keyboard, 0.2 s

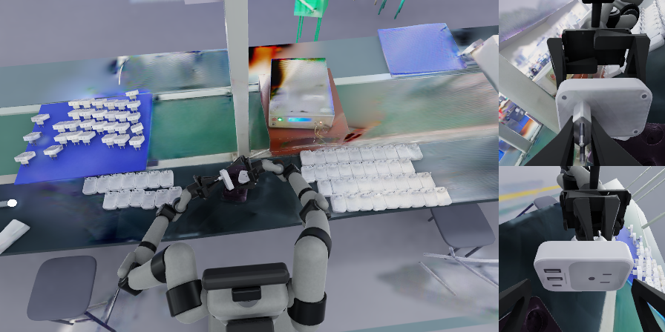R -89 1064 624, -93 26 -25, -36 -67 64, 89. L -147 1056 614, 87 -1 49, 37 68 -63, 14. Camera 1255, -2 84 54, 100 2 0

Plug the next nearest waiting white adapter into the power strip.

R> a1 L> r1 x14
